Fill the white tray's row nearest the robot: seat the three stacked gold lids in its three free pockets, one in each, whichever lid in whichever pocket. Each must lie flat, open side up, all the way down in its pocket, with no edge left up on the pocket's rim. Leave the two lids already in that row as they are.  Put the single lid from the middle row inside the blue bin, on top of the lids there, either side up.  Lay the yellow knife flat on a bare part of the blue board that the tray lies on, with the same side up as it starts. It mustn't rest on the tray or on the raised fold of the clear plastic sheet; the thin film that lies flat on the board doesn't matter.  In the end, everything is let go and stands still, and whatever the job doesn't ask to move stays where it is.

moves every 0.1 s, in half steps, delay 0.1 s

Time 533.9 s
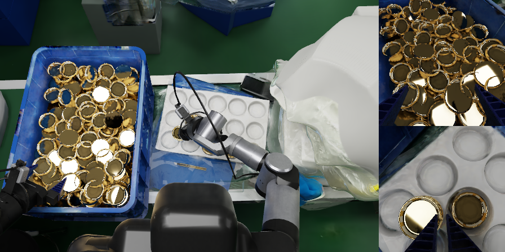C569 R494814373466585541577500564015e561732304 L393741308532560574592500461103e392698196

R498506496
R498506496498498500484
R498504496498498500484
R500502498500500500494
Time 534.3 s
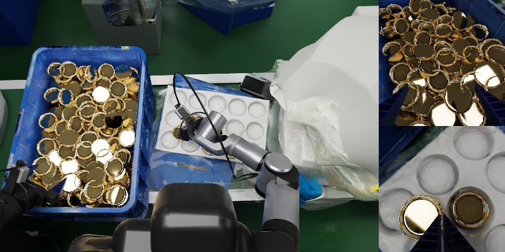C569 R494815373466585541577500564005e561732303 L393741308532560574592500461103e392698196

hold
hold
hold
hold
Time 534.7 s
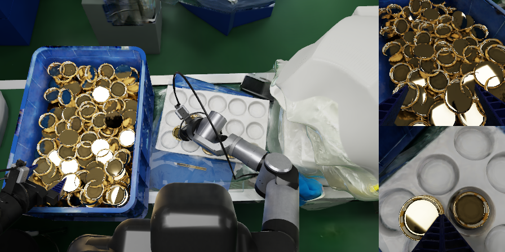C569 R493815373466585541577500564003e561732303 L393741308532560574592500461103e392698196

R502492498
R504484496
R522486482
R538490468
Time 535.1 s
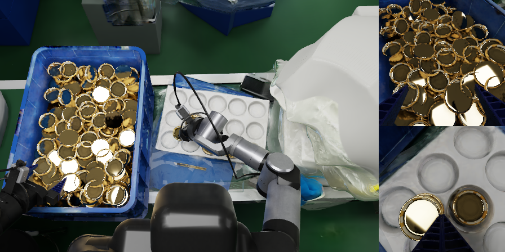C569 R494813372466585541577500564003e563732303 L393741308532560574592500461103e392698196

R553500451
R554500443
R543502456
R525500470
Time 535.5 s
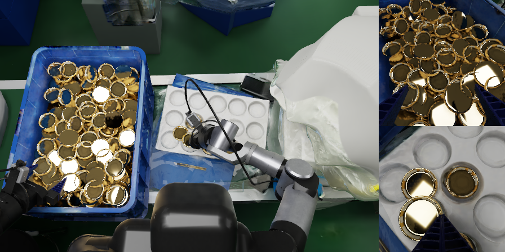C569 R505813363466585541577500564003e576732299 L393741308532560574592500461103e392698196

R507498487
R504500496
hold
hold
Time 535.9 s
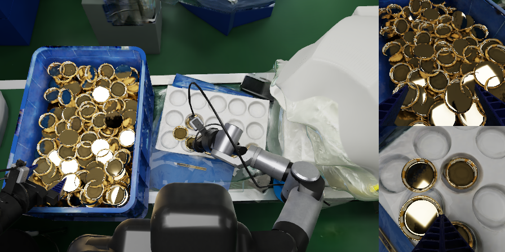C569 R507813361466585541577500564003e579732297 L393741308532560574592500461103e392698196

R498510500
R498522500
R492522503
R489516509
R482506514
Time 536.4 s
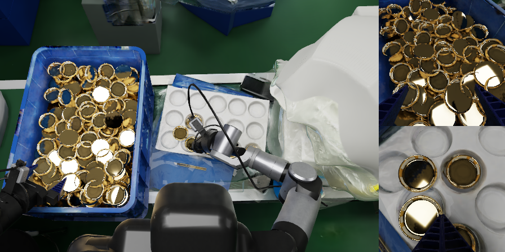C569 R506816361466585541577500564003e578733297 L393741308532560574592500461103e392698196

R482500518
R489506513
R495514506
R500518500
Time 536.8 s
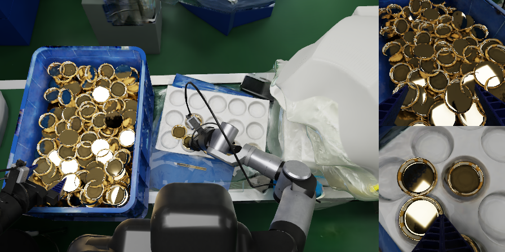C569 R504818364466585541577500564003e574734298 L393741308532560574592500461103e392698196

R498518498
R498512500
R498506500
R498502500500500500514
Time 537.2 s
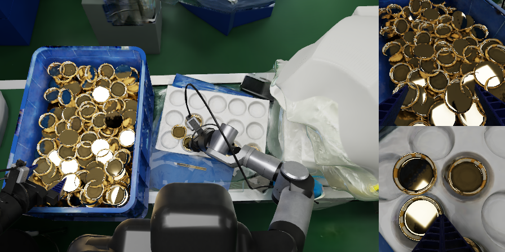C569 R504820363466585541577500564003e573735298 L393741308532560574592500461103e392698196

R498500498500500500507
hold
hold
hold
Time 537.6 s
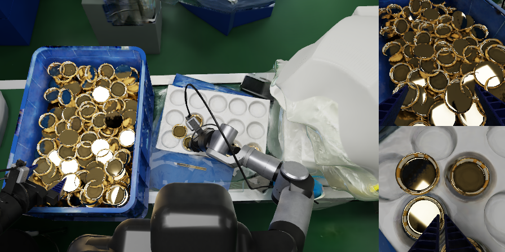C569 R504820363466585541577500564010e573735298 L393741308532560574592500461103e392698196

hold
R498488500
R498474500
R488458517
R477448532
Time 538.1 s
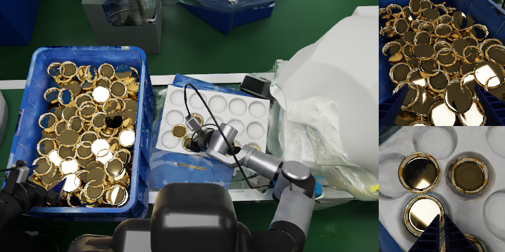C569 R504818363467585540577500564009e573734299 L393741308532560574592500461103e392698196

R454460554502500502505
R441478566502500502505
R454488556502502502505
R474492541
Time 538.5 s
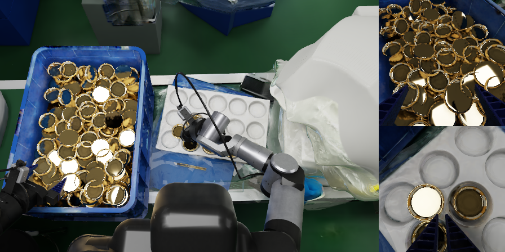C569 R495812372465585540576500565014e564731303 L393741308532560574592500461103e392698196

R490496521
R493494509
R499494506
R499494506
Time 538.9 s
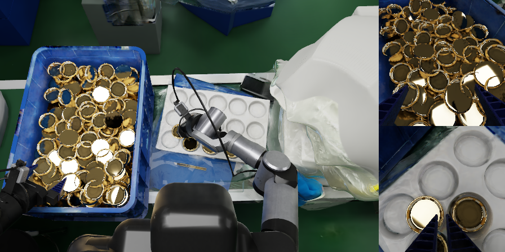C569 R492812375466585540577500564015e559731305 L393741308532560574592500461103e392698196

R499496506
R500498502
R498498502
hold
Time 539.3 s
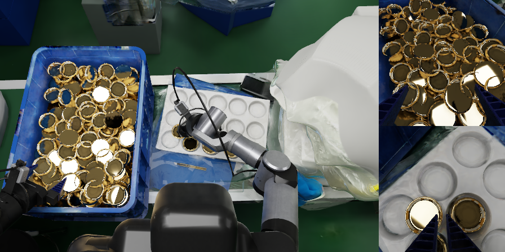C569 R492812376466585541577500564015e559731305 L393741308532560574592500461103e392698196

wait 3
R500512498
R502524498
R504532496
R507534495
R504524496
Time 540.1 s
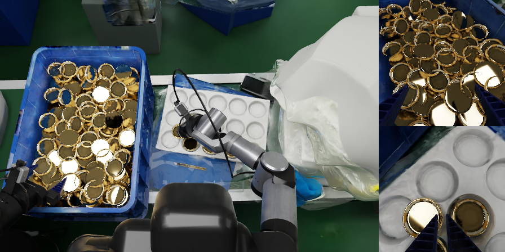C569 R492815376465584541577501564015e557732304 L393741308532560574592500461103e392698196

R504516496
R502508496
R502508496
R502506496498500498485
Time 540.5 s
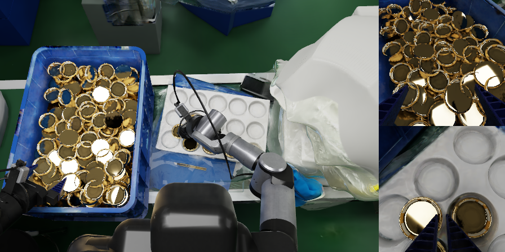C569 R492817376465584541577500564015e557733304 L393741308532560574592500461103e392698196

R502506496498500498485
R500504496500500498495
R502502498
R502502496
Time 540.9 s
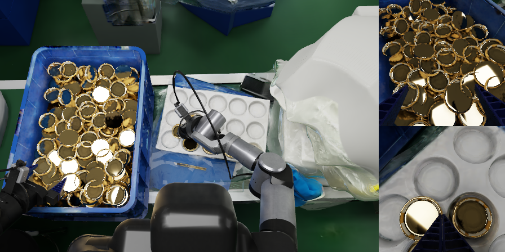C569 R492817376466585541577500564003e556733304 L393741308532560574592500461103e392698196

R502502498
hold
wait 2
R498492496
R495482493
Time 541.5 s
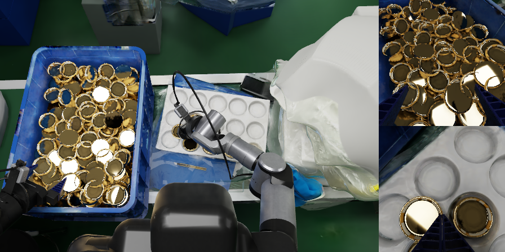C569 R492817375466585541577500564003e556733304 L393741308532560574592500461103e392698196

R468484479
R445488464
R442494460
R457496469
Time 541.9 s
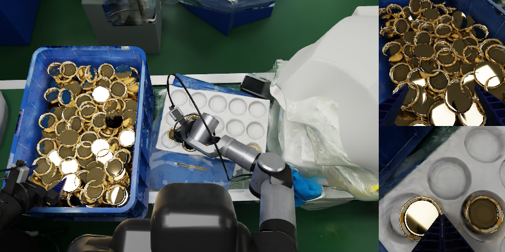C569 R487815370467585541578500563003e556733304 L393741308532560574592500461103e392698196

R479498486
R486498495
R496498500
R496498500
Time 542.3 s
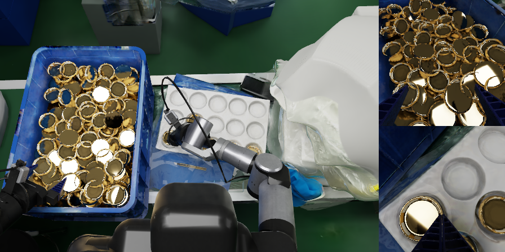C569 R483815368467585541577500564003e554734303 L393741308532560574592500461103e392698196

R496498500
R496498500
R496498500
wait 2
R496506500
R496512500
R500520500
R504522502
R504520500
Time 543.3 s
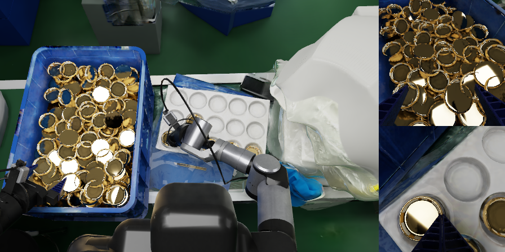C569 R482818368466585541577500564003e553735303 L393741308532560574592500461103e392698196

R504516500
R504510500
R504506500
R502504500500500500514
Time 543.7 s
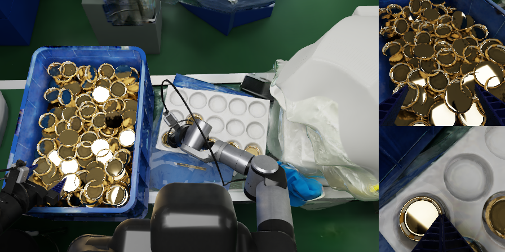C569 R482820367466585541577500564003e552735302 L393741308532560574592500461103e392698196

R502502500500500500506
hold
hold
hold
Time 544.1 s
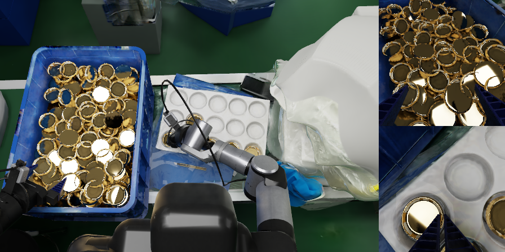C569 R482820367466585541577500564008e552735302 L393741308532560574592500461103e392698196

hold
R500490500
R500478500
R509470509
R516466518
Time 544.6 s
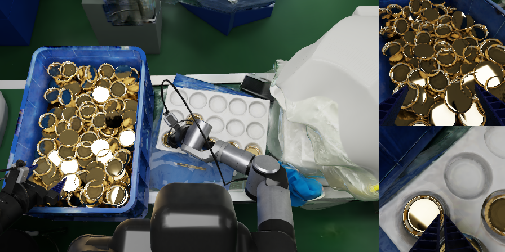C569 R483818367466585541577500564008e554735303 L393741308532560574592500461103e392698196

R542478539504500502500
R561488555506500505500
R585496567506502505500
R591498570504502504500
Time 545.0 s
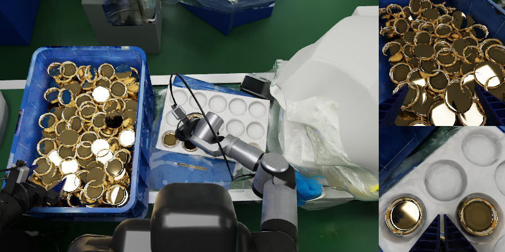C569 R492815375464583542576500565008e559732304 L393741308532560574592500461103e392698196

R582500565504504502500
R570500558506504503500
R540504536
R526514521
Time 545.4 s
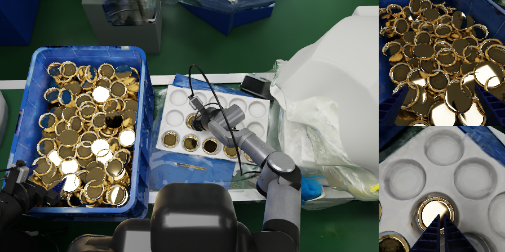C569 R506816386462581544576500565008e562731304 L393741308532560574592500461103e392698196

R505512507
hold
R498496504
R496496502
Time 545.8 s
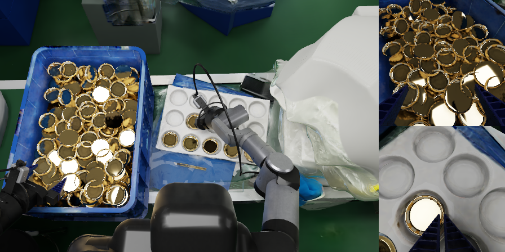C569 R509818387463581545576499564008e561732304 L393741308532560574592500461103e392698196

R496496502
R498496502
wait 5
R500502500
R500506500
R502510500
R502512500
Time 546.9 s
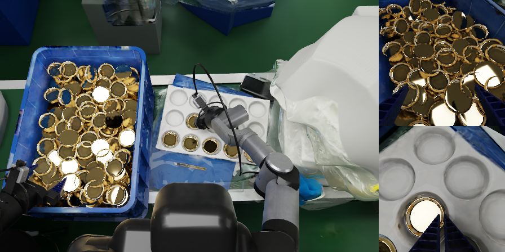C569 R508818388462581545576499565008e560732304 L393741308532560574592500461103e392698196

R502512500
R502512500
R500512498
R498512496
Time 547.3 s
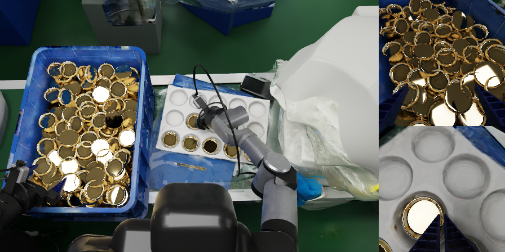C569 R509819388462581545576499565008e559732304 L393741308532560574592500461103e392698196

R497512494
R499510494
R500508496
R500506496
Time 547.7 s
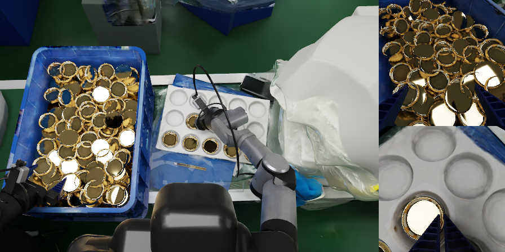C569 R508820388462581545577500564008e558733303 L393741308532560574592500461103e392698196

R500506496
R500504496
R500504496
R498504498
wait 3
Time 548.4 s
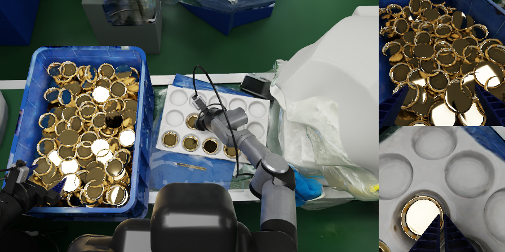C569 R508821388462581545577500564008e557733303 L393741308532560574592500461103e392698196

hold
R504500502500500500492
R506500505500500500492
hold
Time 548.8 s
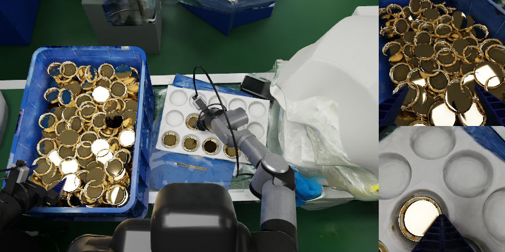C569 R508821388462581545576500565003e557733303 L393741308532560574592500461103e392698196

hold
hold
hold
R502490500
R502482500
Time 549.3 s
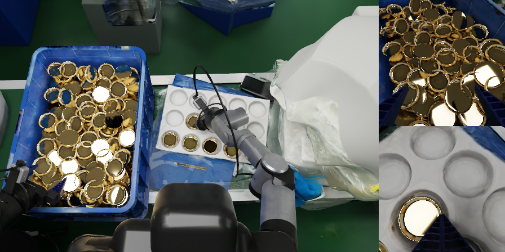C569 R509821388462581545577500564003e558733304 L393741308532560574592500461103e392698196

R498464500
R496450500
R496454502
R496468500
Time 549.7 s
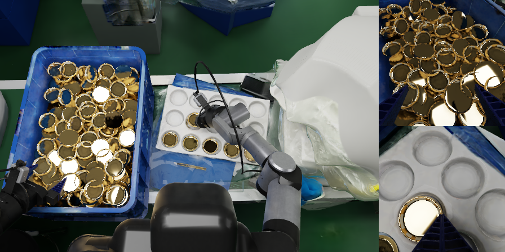C569 R509814388463581545577500564003e562731304 L393741308532560574592500461103e392698196

R496486498
R498494500
hold
hold
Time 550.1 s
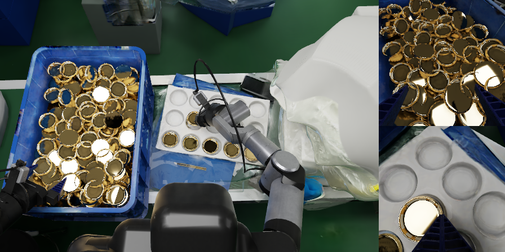C569 R509811388462581545577500564003e564729305 L393741308532560574592500461103e392698196

R494486497
R490474495
R479442490
R471420485
R460396482
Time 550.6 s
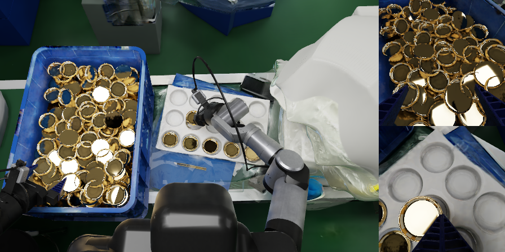C569 R507804386463581545577500563003e567726305 L393741308532560574592500461103e392698196

R458388480
R456380479
R456380479
R456380479
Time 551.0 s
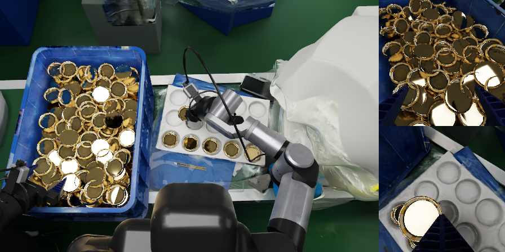C569 R499783382463582545577500564003e570717308 L393741308532560574592500461103e392698196

R456380479
R456380479e480454516
R454382477e474450515
R437392467
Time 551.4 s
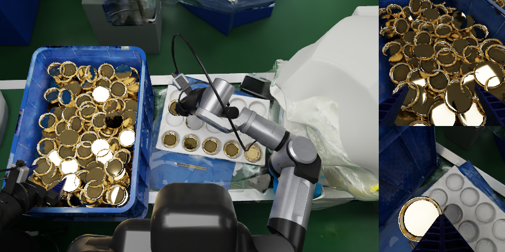C569 R491759378463581545577500564003e567707311 L393741308532560574592500461103e392698196

R428400462
R415424451500476502498
R409442448500456502498e463452506
R407466446500452502498e459462504
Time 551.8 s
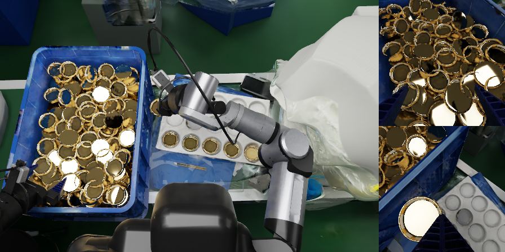C569 R476742368457581540569501572003e559698314 L393741308532560574592500461103e392698196

R401480445502452500498
R394496439500452500498
R394496439500454500498
R398498441500454502498
